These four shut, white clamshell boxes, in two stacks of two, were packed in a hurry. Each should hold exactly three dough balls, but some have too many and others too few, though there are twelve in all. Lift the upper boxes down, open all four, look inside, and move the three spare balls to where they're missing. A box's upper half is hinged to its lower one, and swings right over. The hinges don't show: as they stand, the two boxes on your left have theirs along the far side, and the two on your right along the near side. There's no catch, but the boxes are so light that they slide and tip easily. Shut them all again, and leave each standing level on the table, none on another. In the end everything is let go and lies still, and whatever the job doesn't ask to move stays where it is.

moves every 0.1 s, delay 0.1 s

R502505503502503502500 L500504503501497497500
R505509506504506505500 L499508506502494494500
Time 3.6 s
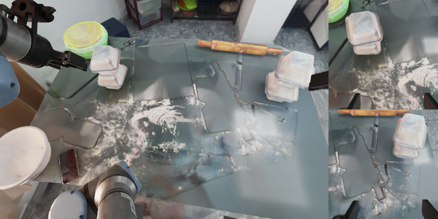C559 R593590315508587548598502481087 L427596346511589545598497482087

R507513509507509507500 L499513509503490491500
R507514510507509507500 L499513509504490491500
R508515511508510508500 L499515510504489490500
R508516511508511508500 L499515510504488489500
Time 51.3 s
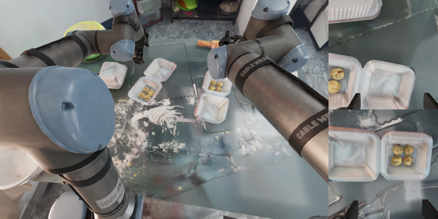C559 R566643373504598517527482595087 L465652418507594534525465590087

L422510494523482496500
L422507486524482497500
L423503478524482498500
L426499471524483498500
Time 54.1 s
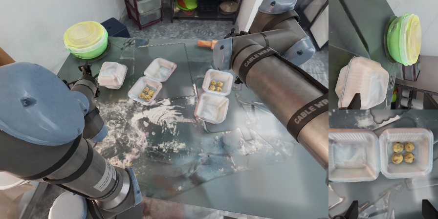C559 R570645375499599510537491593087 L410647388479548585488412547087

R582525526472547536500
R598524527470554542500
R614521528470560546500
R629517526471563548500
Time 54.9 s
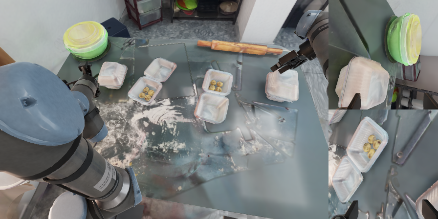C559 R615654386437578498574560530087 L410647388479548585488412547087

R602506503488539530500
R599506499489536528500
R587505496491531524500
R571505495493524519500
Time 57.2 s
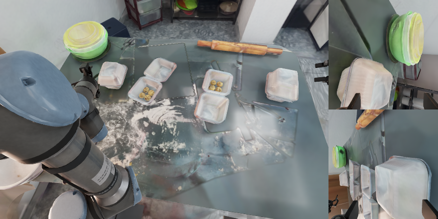C559 R657660388417549528546587484087 L409652389481548585489412547087

R498516512 L493521509500502500500
R498516512 L493521509
R498516513 L493521509500503500500
R499516513 L492521509
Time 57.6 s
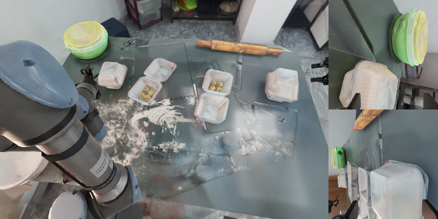C559 R656664391417549528546587484087 L407657391482549586490413547087

R499516513 L492522509
R499517513 L492522509500503500500
R499517513 L492522509
R498517513 L492523509
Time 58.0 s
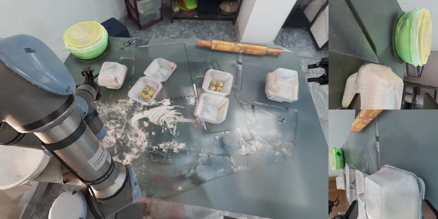C559 R656668394417549528546587484087 L405662394484549586491413548087

R498516513 L493521509500502500500
R497515512 L493521509
R497514512 L493521509500503500500
R496513512 L492521510
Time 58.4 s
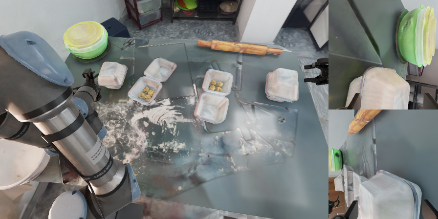C559 R656672397417549528546587484087 L404667396486548586492413548087

R495513511 L492522510
R495513511 L492522511500503500500
R495513511 L492522511
R495513511 L492522511
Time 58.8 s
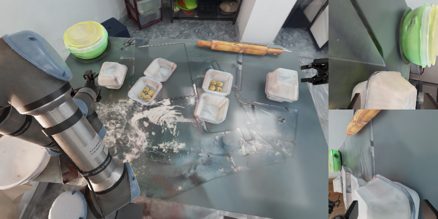C559 R655675399417549528546587484087 L402672398487548587493412548087

R492510510 L493518514
R489507509 L493515517
R488505508 L494511517
R485503507 L495507519
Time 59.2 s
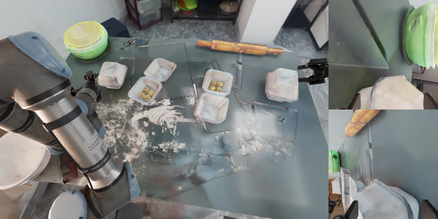C559 R654678402417549528546587484087 L400676401488548587494412548087

R483501506 L496505520
R487498505 L497504516
R490497503 L498503511
R494497502 L499502507
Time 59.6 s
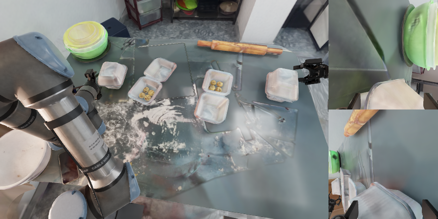C559 R650679403417549528546587484087 L399677406488548587494412548087

R497493501 L500498503
R498489501 L500494502
R499485501 L500490501
R499482500 L500486500
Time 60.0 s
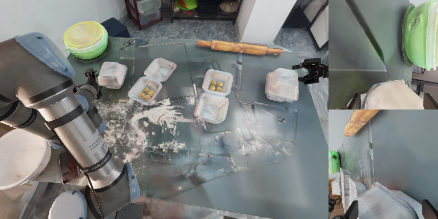C559 R649678404417549528546587484087 L399677407489548587494413548087

R499480500 L500485500
R499480500 L500484500
R499480500 L500484500
R499479500 L501483500
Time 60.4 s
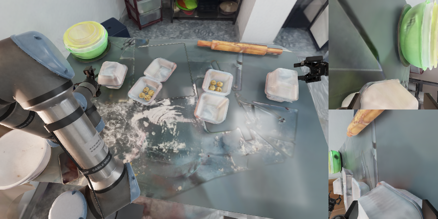C559 R649675403417549528546587484087 L399673407489548587494412548087

R499479499 L501483502
R498478498 L501482503
R497477497 L501482504
R497477496 L500481506
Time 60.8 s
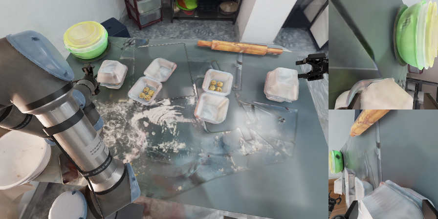C559 R649671403417549528546587484087 L399669408489548587494413548087

R497482496 L500485504
R497487497 L500490503
R498491498 L500494501
R499494499 L500497501
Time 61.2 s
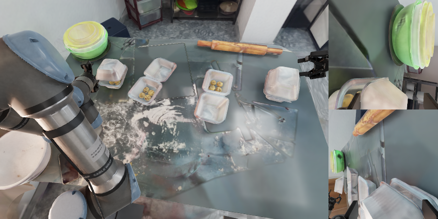C559 R648667403417549528546587484087 L399666409489548587494413548087

R499496499 L500498500
R499496500
R499497500
R499498500
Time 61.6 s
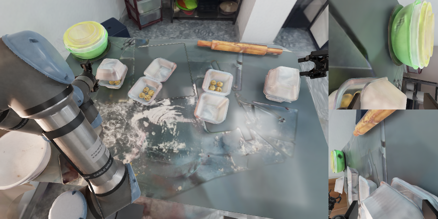C559 R648666402417549528546587484087 L399665409489548587494413548087

hold
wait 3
R498496496503498498500
R496492493505495497500
R494488489508493495500
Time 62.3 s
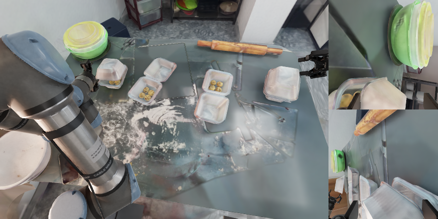C559 R648665402417549528546587485087 L399665409489548587494412548087

R492486487509491494500
R489482481513487492500 L504492510498502501500
R487479477516484490500 L508483520495503502500
R488480477515485491500 L510480524493503504500
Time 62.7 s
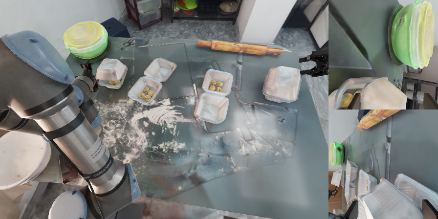C559 R646662399418551526551586495087 L399665409489549586494413549087

R489482479514486491500 L510479525492502504500
R491485482512488493500 L510481523492501505500
R492488484510489493500 L509482521491501505500
R494490487509491494500 L508484519492501505500
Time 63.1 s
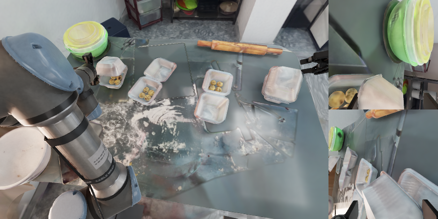C559 R643657394419554523557581511087 L402660415489554583497416554087

R494491487509491494500 L509486518491500505500
R494491486509491494500 L509487518489500506500
R494491485510490494500 L510488518488499507500
R494491485510489494500 L511488518487499507500
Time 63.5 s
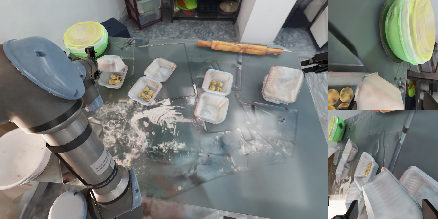C559 R641655391420556521560577522087 L404657419486560579501420561087

R496493488508492495500 L509490514490499506500
R496494488508492495500 L510490514489499506500
R496494487508492495500 L511491514489499506500
R496494487508491494500 L513492516488499507500
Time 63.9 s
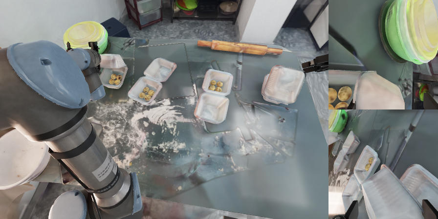C559 R640653388421559519561572532087 L406655423482567573505427568087

R495494486509490494500 L515492517487499507500
R496495488508492495500 L513493514489499506500
R496495488508492495500 L514494514489499506500
R496496487508492495500 L515496514489499506500
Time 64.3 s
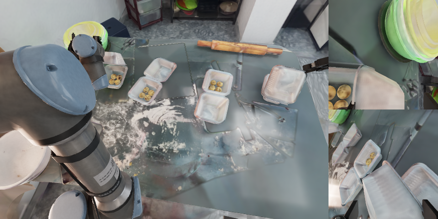C559 R639651385423561517562567541087 L409654426478572565508434575087

R496496487508491495500 L516496515489499506500
R496496486509491494500 L517496515488499506500
R496497487508491495500 L516496514489499506500
R496497487508491494500 L517497514489499506500
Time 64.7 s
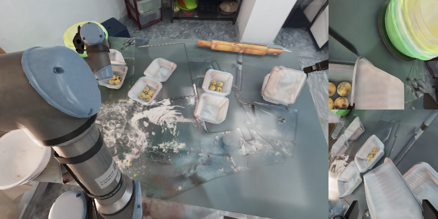C559 R638650381424563516561561550087 L413653430473577558510442581087

R496498488508491494500 L517498514489499506500
R496499487508491494500 L518498514489499506500
R496500487509491494500 L519499515489498506500
R496500488508492495500 L518499513490499505500
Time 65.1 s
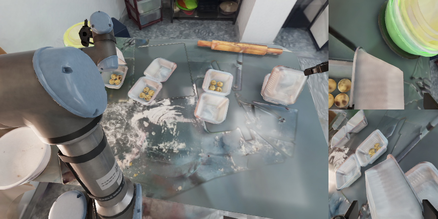C559 R637650378426566515560554558087 L417652433469580551512450586087

R496501489508491495500 L518500513490499506500
R495502489508491495500 L518500513490499506500
R495503489509491495500 L519501514489499506500
R495504489509491494500 L520501514489499506500
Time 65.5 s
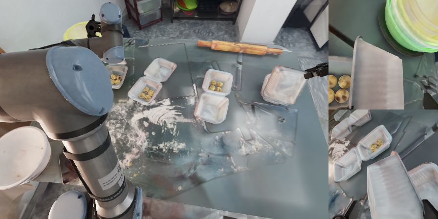C559 R636650376428568514558548566087 L421652436464583543513459590087

R495504490508491495500 L518501513490499505500
R495505490508491495500 L518503513490499505493
R495505491508491495500 L518504513489499506493
R495506490509491494500 L518505513489499506493
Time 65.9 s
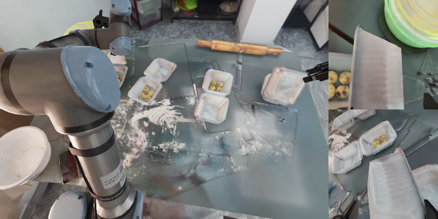C559 R634650373430570514555540573087 L426653439460584536514467593087

R495506490509491494500 L519506514488498506490
R496506491508492494500 L517505513489499506500
R496506491509491494500 L516507513489499506493
R496507490509491494500 L515509513488499507493
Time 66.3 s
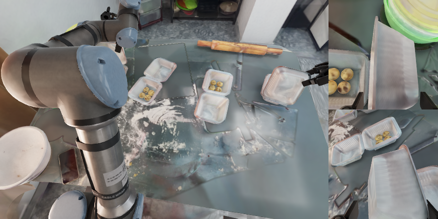C559 R633652371432572514551532580087 L430654442455585527515477596078

R496507490510490494500 L515510514487499507500
R496507489510490494500 L515511514486498508500
R497506491508492495500 L512509511489499506500
R497506490508491495500 L509511511489501506500
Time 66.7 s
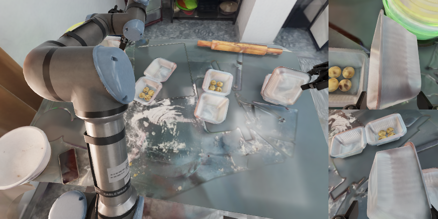C559 R632653369435575514546523586087 L433656445450585518515488598073

R498506489509490494500 L506514511489504506500
R498506488510489493500 L504516512487506507500
R498506489509490494500 L503516511488507506500
R499506487510489493495 L501517511488510506500
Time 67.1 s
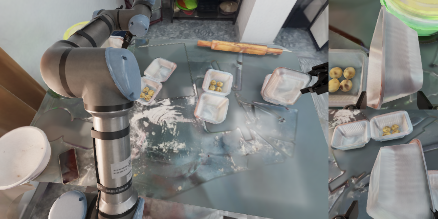C559 R631655366438577515540515591087 L435659447446583511517498599073

R500507485511488493495 L500518510488512506500
R501507484512487492495 L498520510488514506500
R502508482513486491490 L498521510488516506500
R502509480514486491494 L497521511487517506500
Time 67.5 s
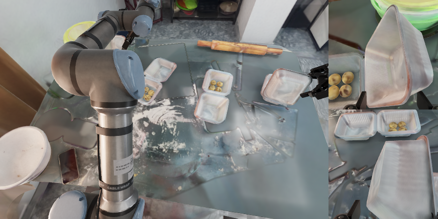C559 R631656363441579516531504595083 L435664450442581508526509596073

R503509479514486491495 L497520511488518506500
R504511479512489492488 L497518510489516506500
R505513480510492494493 L497515509490514505500
R506514481508495495493 L498513508491512504500
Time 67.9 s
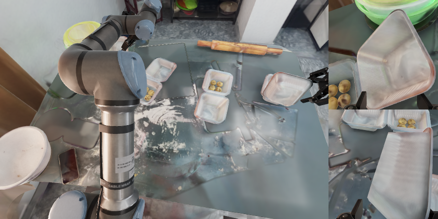C559 R631658358445581518520492598077 L434669452439579508538520590073

R506516481507497495493 L498512508492511504500
R506516481506498496500 L498511507492510504500
R505514485505498496500 L499509506494508503500
R504515486504500497500 L499509505494508503500
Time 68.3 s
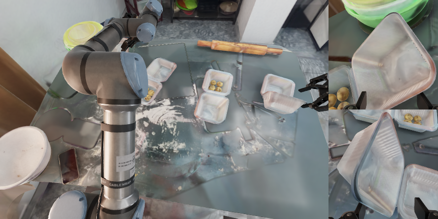C559 R632662353447582522516485597070 L433672454437578508546528584073

R504517488503502498500 L499508505495507503500
R503519489502503499500 L499508505494508503500
R503521489502504499500 L499508505494508503500
R503522489502505499500 L499508505494508502500
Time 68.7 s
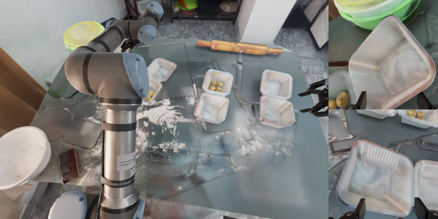C559 R633665350449583524517482597070 L433674455436576508550533580073

R502522489502505499500 L499508505494508502500
R502521490502505499500 L500508505495507502500
R500521491504502498500 L499509505494508503500
R499522492506499497500 L499510505493508503500
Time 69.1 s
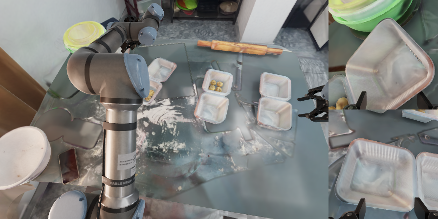C559 R633671348451583528520480596070 L432676456435576508554538575073

R498522493508496496500 L499511505492509504500
R497523493509494496500 L499512505492510504500
R497522494509493496500 L499511505492510504500
R500523493508493496500 L504511504493509503500
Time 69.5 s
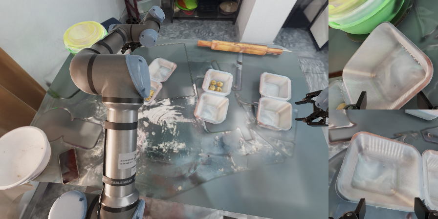C559 R632675346453582532518474595070 L432678457433574508558544568073

R504522493508493496500 L510510503493508503500
R508522493508493496500 L515509502493508503500
R511522493508493496500 L518509501493508503500
R510518494506495497500 L515507500495506502500
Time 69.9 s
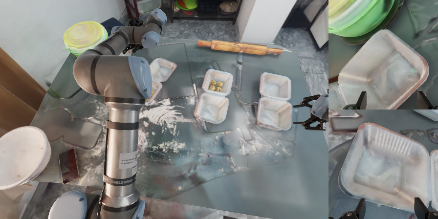C559 R633680345454582535511466594070 L433681457432573509562550561073

R509511495504497498500 L513500499497504501500
R509503496503498498500 L511492499
R509497496 L510485498499500499500
R509494496 L509480498500499498500
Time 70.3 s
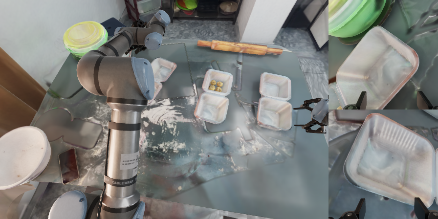C559 R635683344454581537507462592070 L437682457432572509563553557073

R510491496 L509475498501498498500
R510488497 L509475498501498498500
R510489497 L509476498501498498500
R511481499498502498500 L505471495503493493500
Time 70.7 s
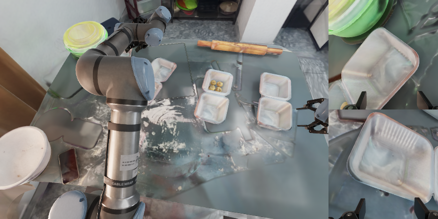C559 R637681343455581537506462592070 L438677456432573508563552558073

R512473501497504497500 L501466491506488488500
R510465507495507494500 L497464487508483483500
R507459512493509491500 L494464485509480480500
R503458517492511489506 L493465483509479478500
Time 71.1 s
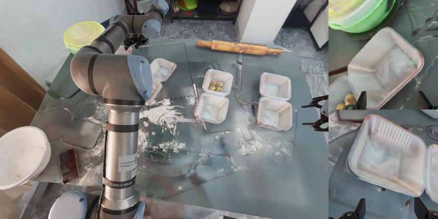C559 R639675343458583536508464593070 L439670454438578505562544565073

R500460520491513488506 L492467482509478477500
R499462522491514487508 L492469481509478477506
R498463523491514487508 L492469481510477477506
R498464523491514486505 L492469482510477477508
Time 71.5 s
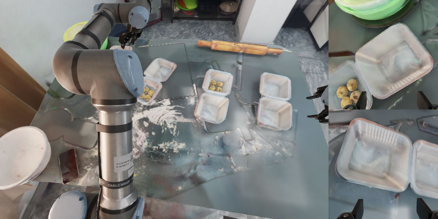C559 R640666347469589533514470594076 L437662450453588502556528578073

R497464523491514486505 L492469482510477477508
R497464523490514486505 L492468482510477477500
R497464523490514486505 L492468482510477477500
R497464523490514486505 L492468483510477477500
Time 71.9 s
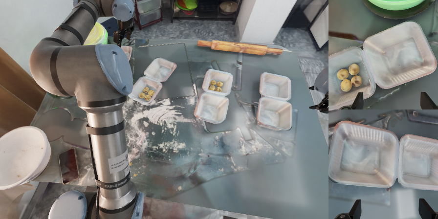C559 R639657353483594529522475594081 L435655446471596502544511589081

R497464523490514486505 L492468483510478477500
R497464523490514486505 L492468483510478477506
R497464523491514486505 L492468483510478477507
R498473517493511490500 L494475487507483482506
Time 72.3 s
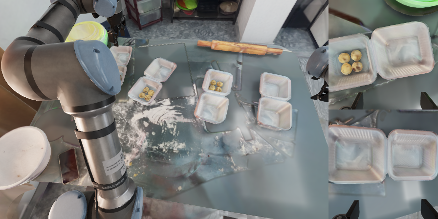C559 R638649358497598521530481593085 L433648442489599506527497596081

R499481512495508493500 L496483491505488488506
R500489507497504496500 L498489495503493493500
R500495504499502498500 L499494497501497496500
R501499502 L500497499
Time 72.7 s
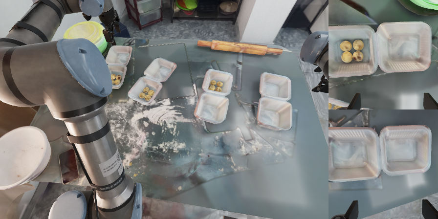C559 R638643361506598517536483592088 L431643439500600510514490598087

L500498500
hold
hold
hold
